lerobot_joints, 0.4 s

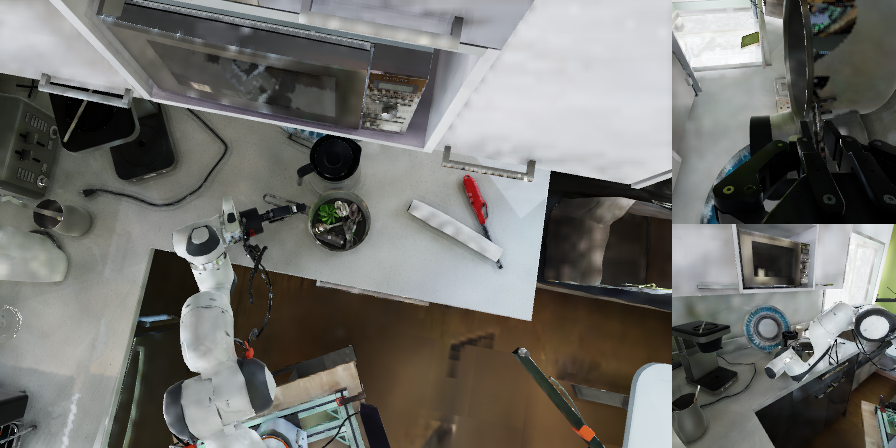R joints -6 33 6 -105 -90 94 52, 623 -275 99, 1 -100 -10, 8 10 -99, 20. Camera 375 -294 1467, 13 -4 -99, -29 -96 0
{"j1.pos": -6.2, "j2.pos": 33.0, "j3.pos": 5.6, "j4.pos": -104.5, "j5.pos": -89.7, "j6.pos": 93.5, "j7.pos": 51.7, "grip.pos": 23}

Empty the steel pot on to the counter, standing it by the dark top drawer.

{"j1.pos": -6.8, "j2.pos": 32.9, "j3.pos": 5.7, "j4.pos": -104.7, "j5.pos": -89.7, "j6.pos": 95.3, "j7.pos": 51.7, "grip.pos": 0}
